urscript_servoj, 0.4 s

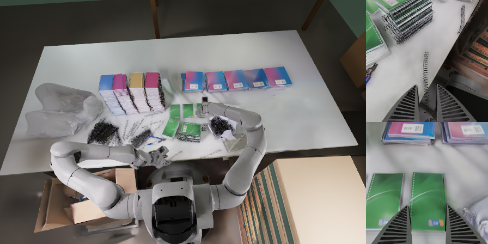R joints 18 -41 -121 -81 133 -18 -37, 665 -230 24, 46 -2 -89, -6 -100 0, 75. L joints -25 60 135 -142 -89 29 32, 326 42 42, 25 -39 -88, -84 -54 0, 37. Camera -99 -31 1310, 48 -3 -88, -9 -100 -1
servoj([0.3205, -0.7195, -2.1114, -1.4157, 2.3245, -0.3197, -0.6428]) # right
rq_move(96) # right
servoj([-0.4302, 1.0487, 2.3489, -2.4774, -1.5532, 0.4985, 0.5658]) # left
rq_move(176) # left

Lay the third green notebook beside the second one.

servoj([0.2958, -0.7234, -2.0850, -1.4092, 2.3013, -0.3220, -0.6444]) # right
rq_move(112) # right
rq_move(177) # left
